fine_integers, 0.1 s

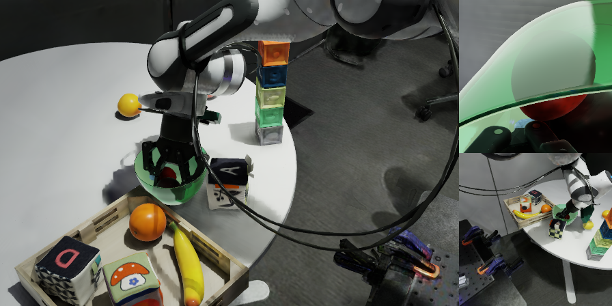R 653 -66 27, -9 52 -85, -98 -22 -3, 53. Camera 149 545 830, 38 -64 -66, -86 -51 0
65317,-6601,2682,-21275,16863,5708,5334

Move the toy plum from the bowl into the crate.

64135,-6997,5783,-21256,16881,5705,1374
